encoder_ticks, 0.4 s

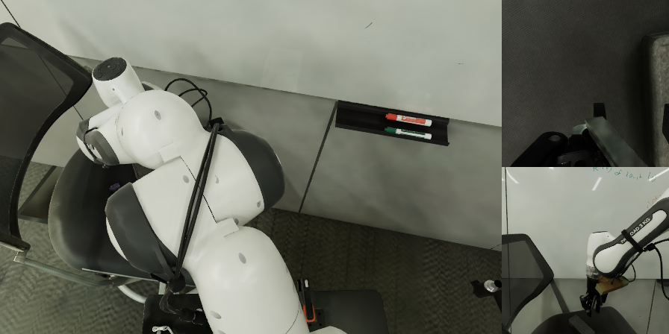R joints 30 35 1 -103 -6 138 20, 568 333 62, 3 -3 -100, -26 97 -3, 39. Camera 38 60 992, 46 0 -89, 1 -100 1
2385,2441,2062,877,1981,3623,2272,39

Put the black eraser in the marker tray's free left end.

2386,2474,2085,912,1984,3612,2231,83
